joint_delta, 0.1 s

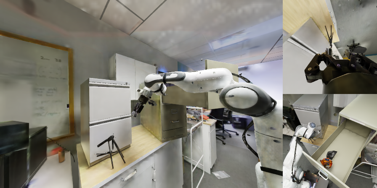R joints 12 3 -6 -90 29 109 -69, 631 184 379, 24 50 -83, -93 36 -5, 69. Camera 49 521 540, 81 -59 2, -59 -81 -3

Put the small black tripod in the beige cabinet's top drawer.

R516549525449591621456499
